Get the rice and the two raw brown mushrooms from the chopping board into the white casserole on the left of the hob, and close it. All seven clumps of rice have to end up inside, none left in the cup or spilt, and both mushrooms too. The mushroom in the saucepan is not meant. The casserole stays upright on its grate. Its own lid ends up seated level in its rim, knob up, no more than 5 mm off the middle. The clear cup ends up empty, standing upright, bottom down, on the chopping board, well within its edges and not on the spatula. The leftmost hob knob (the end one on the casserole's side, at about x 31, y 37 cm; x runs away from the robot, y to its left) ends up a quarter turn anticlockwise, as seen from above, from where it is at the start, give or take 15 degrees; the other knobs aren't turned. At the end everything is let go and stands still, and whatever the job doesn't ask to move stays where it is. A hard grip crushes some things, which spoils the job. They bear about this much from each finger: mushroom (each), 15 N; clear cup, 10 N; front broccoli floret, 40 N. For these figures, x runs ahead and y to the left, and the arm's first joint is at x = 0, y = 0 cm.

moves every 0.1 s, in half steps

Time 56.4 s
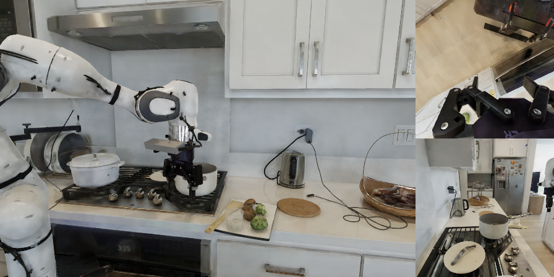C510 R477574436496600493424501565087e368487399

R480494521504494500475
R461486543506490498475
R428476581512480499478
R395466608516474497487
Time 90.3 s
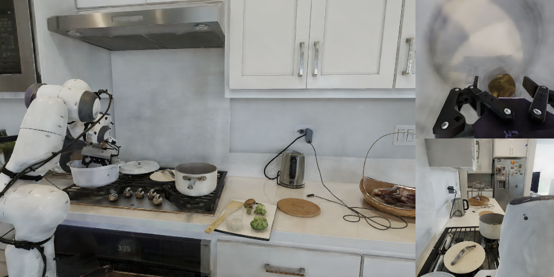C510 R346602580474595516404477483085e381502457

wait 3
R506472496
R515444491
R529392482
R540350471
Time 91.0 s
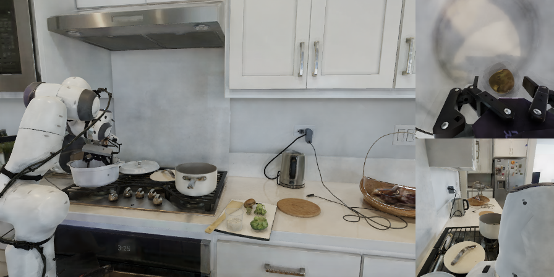C510 R348595581473595518404476484085e381500455

R553324458498496498500
R560314450
R589350435502500496500
R614388422504504494500
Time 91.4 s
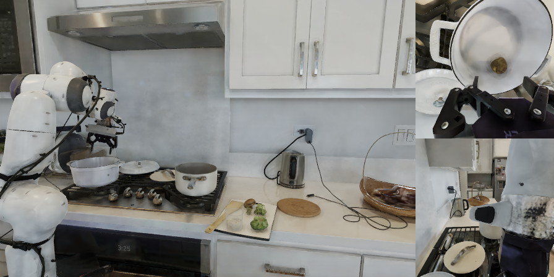C510 R358570576475595520404478485085e380493443

R641434410506508494500
R656466400507508492500
R661480394509510493500
R659482394511510493500
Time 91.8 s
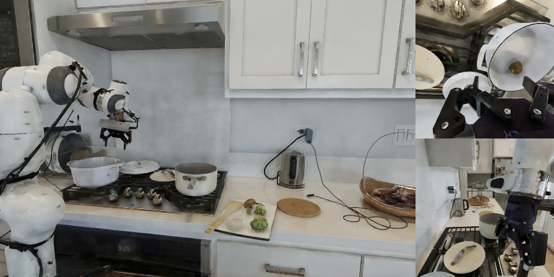C510 R383564565479594525402481491085e379488430

R656478398513512491500
R652476399515512491500
R650476403517512491500
R648474405517510491500
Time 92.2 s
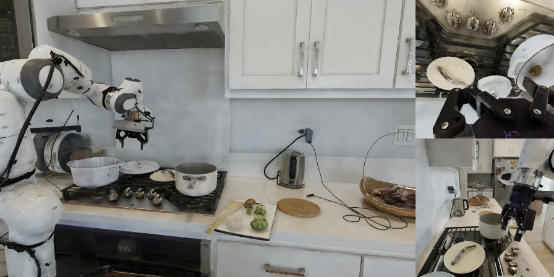C510 R408561552486593532401486498085e376486419

R647476407517510491500
R647474409517510493500
R645476409517510493500
R643478409517510493500
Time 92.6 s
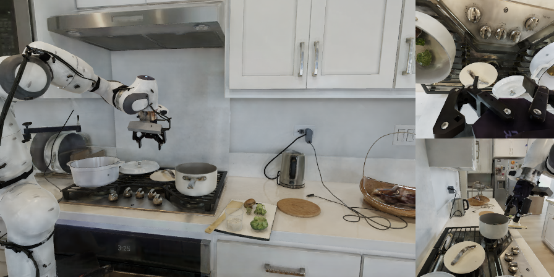C510 R433559538492591540401489505085e374486411

R640480406517510491500
R638480404517510491500
R634482400517510491500
R632484398517510491500
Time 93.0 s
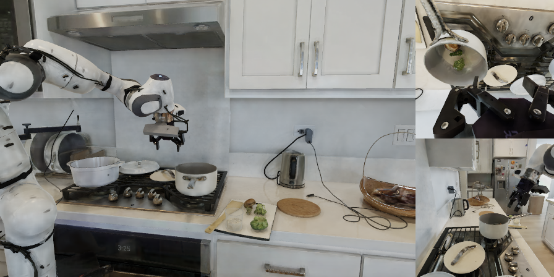C510 R457557523499589547401493512085e374486407

R628486393517508491500
R626488393517508491500
R625490389517508491500
R623490389517510491500
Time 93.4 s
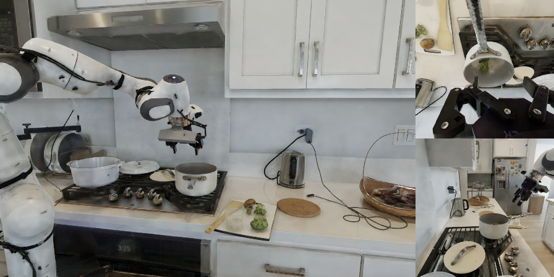C510 R478557505506585553402495519085e375486404

R623492387517510491500
R623494389517510491500
R627498389515508491500
R633500392515508491500
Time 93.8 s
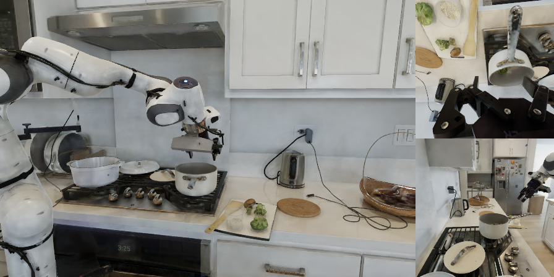C510 R496557485514580559404497527085e378486402

R634520398519508489500
R634540402521508488500
R615582418525504486500
R600616431529502484500
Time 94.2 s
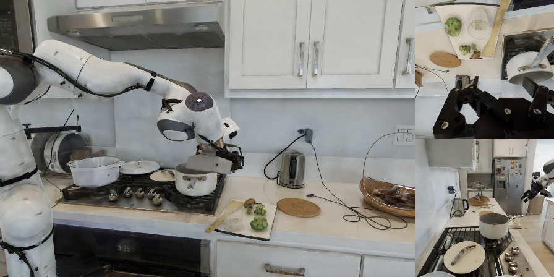C510 R512564469521570568406497533085e386487405

R574644455529500482500
R550660470529498482500
R531638488525496486500
R520608496521494486500
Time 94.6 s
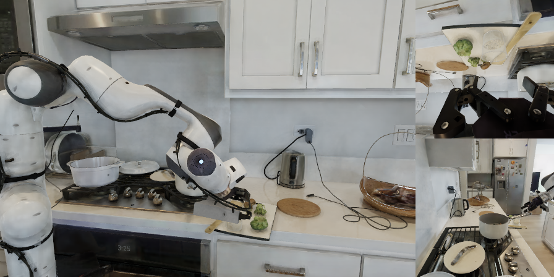C510 R518589462527558577407497536085e398489412

R518554505513492489500
R515512509509492489500
R515484513507492490500
R515470515507492490500
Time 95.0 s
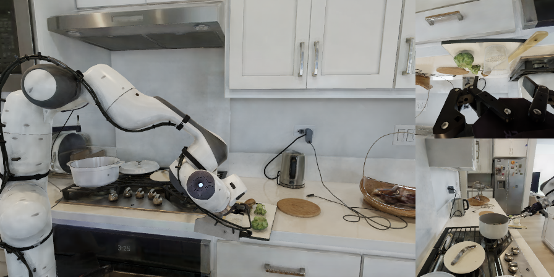C510 R519597461528556578406497535085e404491416

R513468513507492492500
R511472513507492492500
R509480509504494494500
R508490505
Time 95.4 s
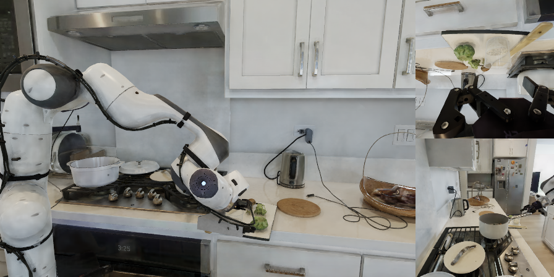C510 R520593462527553580405499533085e404491416

R504498504
R502504504
R500506502
R500506502
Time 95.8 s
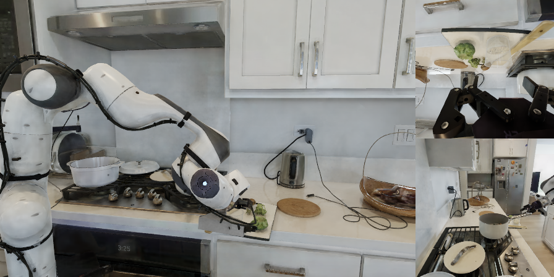C510 R521593463527553581405500532085e404491416

R500504502
hold
hold
hold
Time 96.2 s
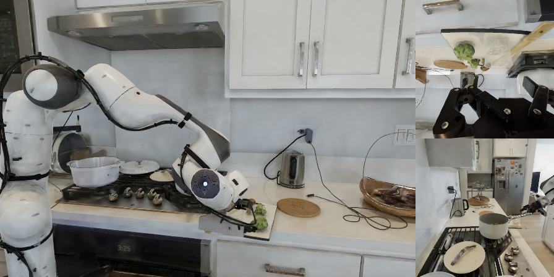C510 R521593463527553581405500532085e405492416

hold
R505516510
R508536525500502500500
R512548533
R513554537
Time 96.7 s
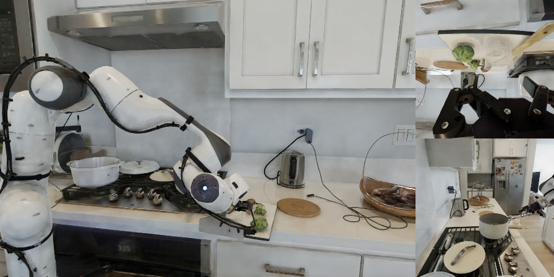C510 R521596466528552581405499533085e407493418

R513548535
R514538529
R512530523
R512524521
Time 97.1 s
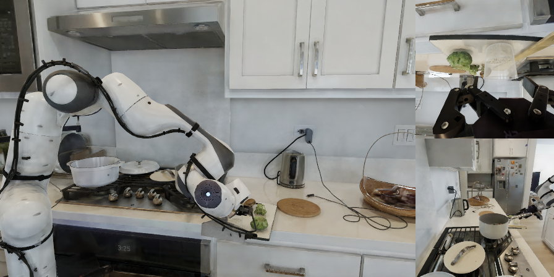C510 R523602470527552581405499532085e411495423

R510524521
R508524521
R507520515
R505514508
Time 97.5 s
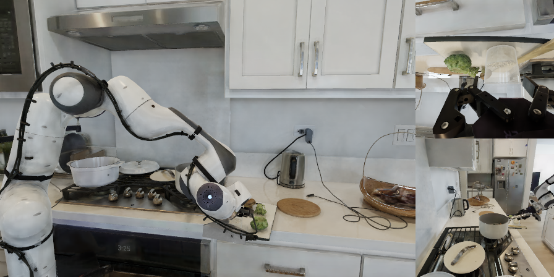C510 R524605473527552581405499532085e413497425

R504508504
R502504502
hold
hold
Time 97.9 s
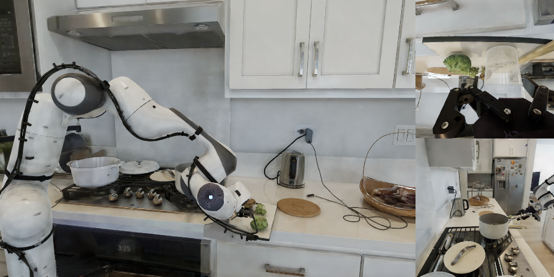C510 R524605473527552581405499532085e413497425

R500504498
R500502496
R500500496
hold
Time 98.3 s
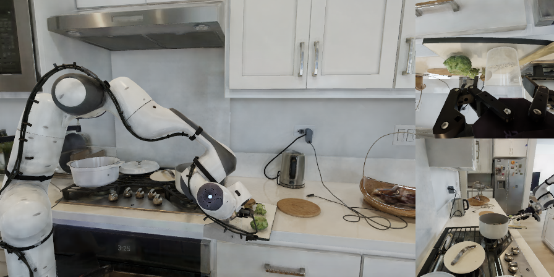C510 R524606473527553580405500532085e413497425

hold
hold
hold
hold
R498498500500500500487
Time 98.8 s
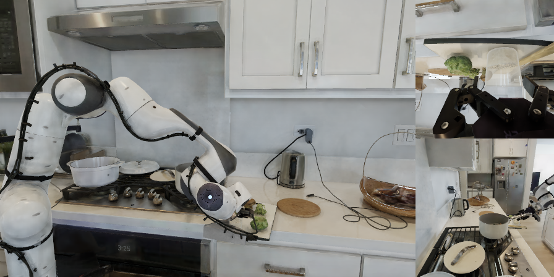C510 R524606473527553580405500532084e413497425

R498498500500500500487
R498498500500500500489
hold
hold
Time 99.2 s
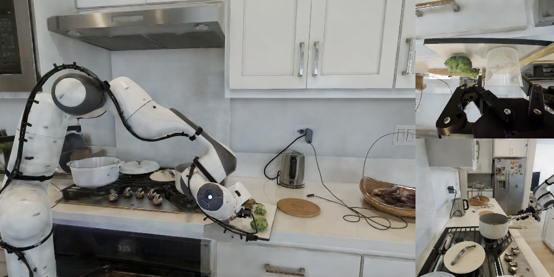C510 R524606473527553580405500533072e413497425

hold
R498498500500500500495
R498498500500500500495
hold
hold
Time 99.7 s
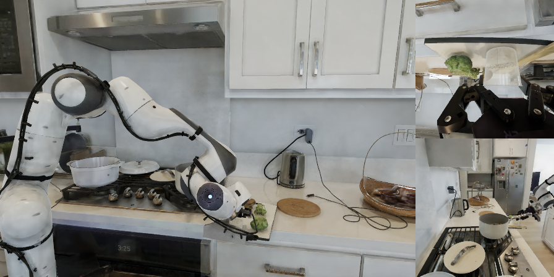C510 R524605473528553580405500533068e413497425

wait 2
R498476500
R498452500
R498414500
R496384502
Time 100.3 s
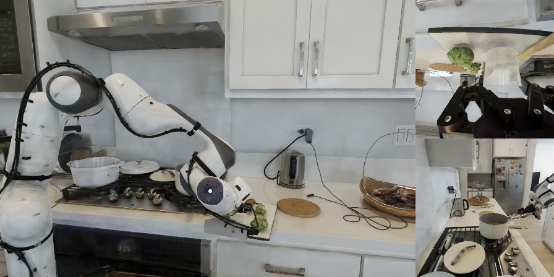C510 R525599473528553580405501533068e410495423

R494386502
R494398502
R494440502
R494476502
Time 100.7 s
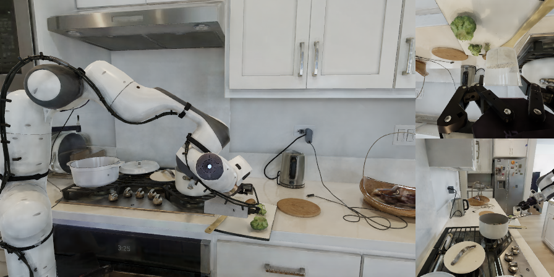C510 R525583473529551581406502533068e403491417

R494502502498500506500
R494514502495500508500
R494514502496500506500
R496512502496500506500
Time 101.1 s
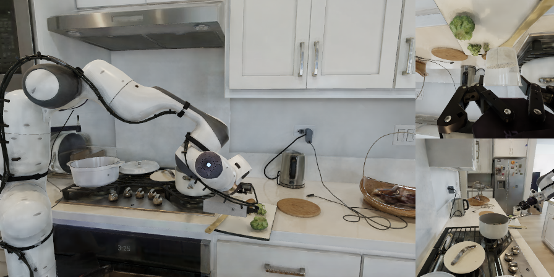C510 R524583473529552581406501533068e403491417

R498508500
R500504498
R502502496
R504502496
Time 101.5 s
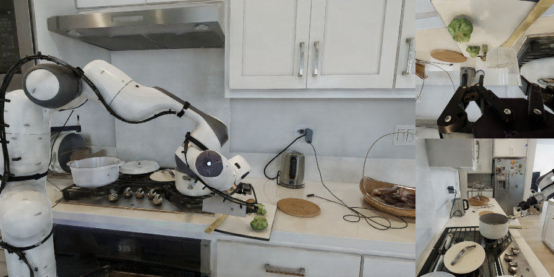C510 R524584473528553580406500533068e403491417

R504500498
hold
hold
hold
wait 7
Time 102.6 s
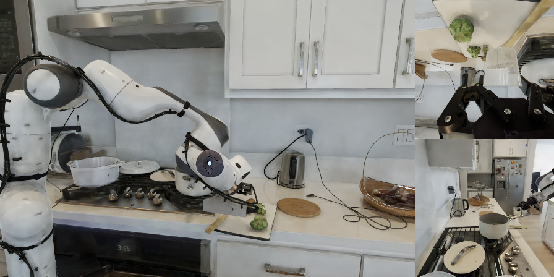C510 R524584473528553580406500533068e402491417

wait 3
R493474512498504502500
R486446523494506504500
R473400544488512505500
R461360563483516507500
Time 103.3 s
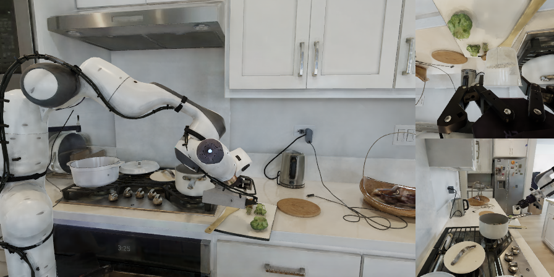C510 R524579476528559576407499536068e399490416

R439342584483520507500
R423340592483524507500
R404370603483528509500
R389404608481530511500
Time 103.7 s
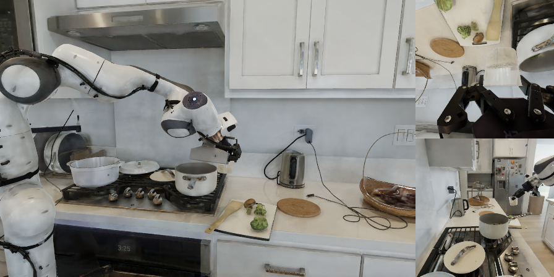C510 R515556492532568565411498546068e387487410

R377444613481530511500
R373472615483530511500
R373490613483532513500
R375498609483532513500
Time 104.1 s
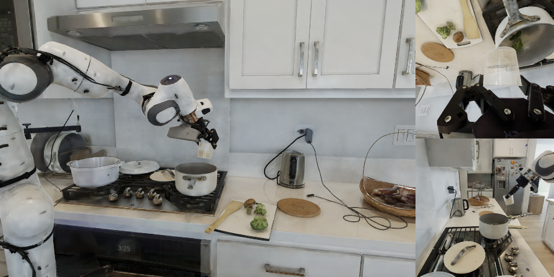C510 R496549513535577553419497558068e379486410

R380500605485532513500
R380498605485532513500
R378498601483532515500
R378496601483532517500
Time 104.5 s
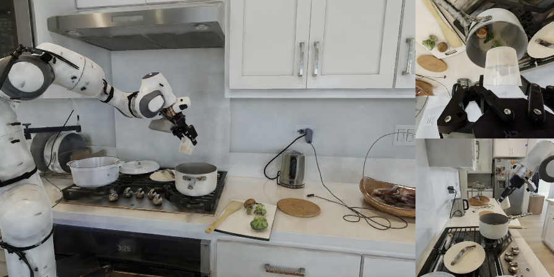C510 R475549531537583541429498570068e376486414

R374500599483532519500
R372504597482532521500
R369510592484534523500
R363514590484534523500
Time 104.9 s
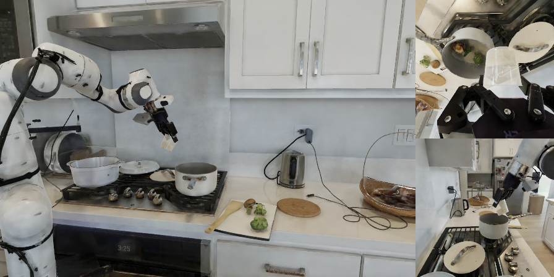C510 R454549545535590528442497581068e377486420

R353518583486532525500
R348520579486532527500
R340524570486532527500
R339524564488532527500
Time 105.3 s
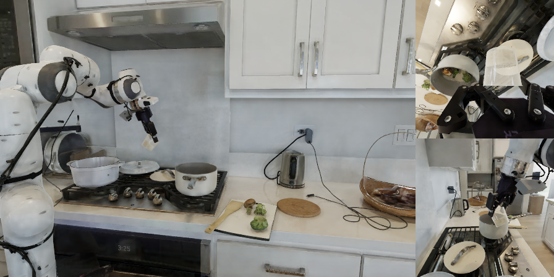C510 R430552556527595517457496590068e381488428

R335526558488532529500
R331528553488532529500
R329526553488532529500
R327526553488532529500
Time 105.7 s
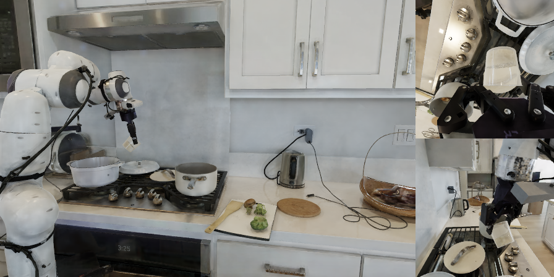C510 R404556564517598509474496596068e384491438

R327526553488530531500
R330526551488530531500
R354522543488526527500
R379516535490520525500
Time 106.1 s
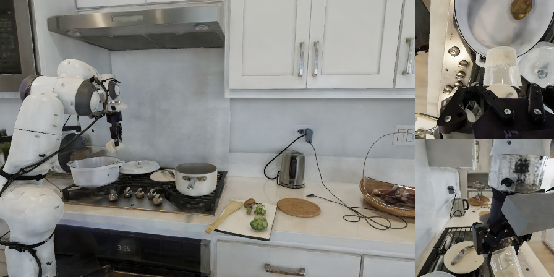C510 R381560571508600503489497599068e385496448

R422508520491512519500
R455500509493506515500
R476496500495502512500
R482494495495500510500
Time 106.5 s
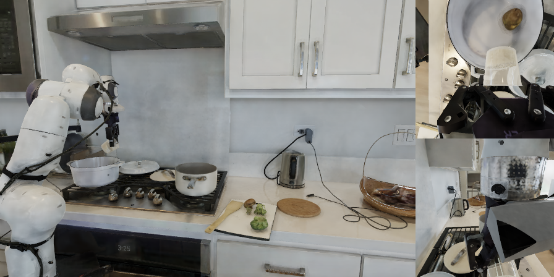C510 R376561574504600502494498600068e385499454

R481494491495500510500
R481494491495498510500
R483496493497498508500
R488498495
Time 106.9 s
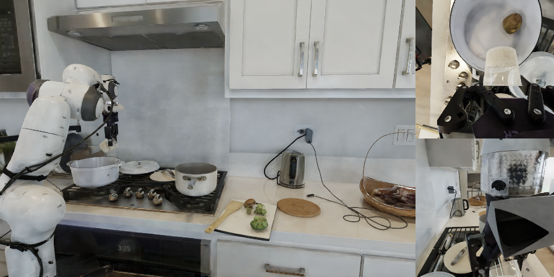C510 R374560573501600500494500600068e385500454

R494500498
R500502498
R504502498
R504502498
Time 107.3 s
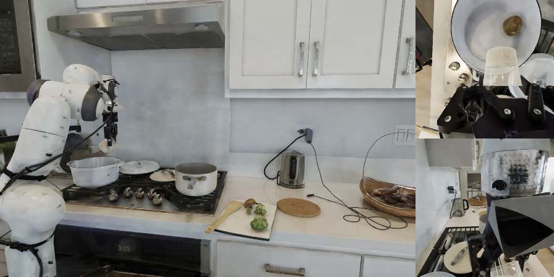C510 R373560573500600500494500600068e386500454

hold
hold
hold
hold
